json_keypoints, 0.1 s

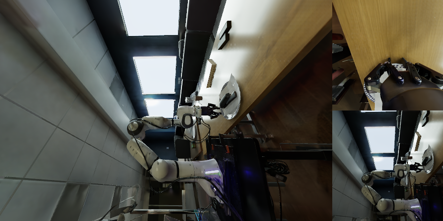R 413 93 12, 0 -1 -100, 96 28 0, 44. Camera 184 -760 414, 27 96 3, 0 3 -100
{"arm": {"points": [413.5, 94.1, 132.3, 382.3, 84.3, 12.4, 444.2, 102.4, 12.2]}}

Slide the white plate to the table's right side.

{"arm": {"points": [420.9, 53.7, 138.2, 390.5, 44.1, 18.1, 452.3, 63.7, 18.4]}}
